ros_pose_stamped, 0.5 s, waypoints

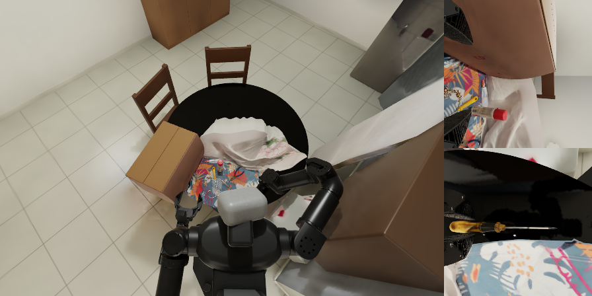R 387 -230 25, 21 -18 -96, 64 77 0, 20. L 271 242 200, 96 -11 -25, -11 -99 -1, 92. Camera -36 59 1340, 46 1 -89, 2 -100 0
right_pose: {position: {x: 0.3874, y: -0.2299, z: 0.0248}, orientation: {x: 0.338, y: 0.931, z: -0.047, w: 0.129}}
right_gripper: {position: 0.0203}
left_pose: {position: {x: 0.2710, y: 0.2416, z: 0.2002}, orientation: {x: 0.790, y: -0.047, z: 0.611, w: 0.030}}
left_gripper: {position: 0.0924}

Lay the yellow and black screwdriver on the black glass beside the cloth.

right_pose: {position: {x: 0.3870, y: -0.2290, z: 0.0142}, orientation: {x: 0.338, y: 0.931, z: -0.047, w: 0.130}}
right_gripper: {position: 0.0353}
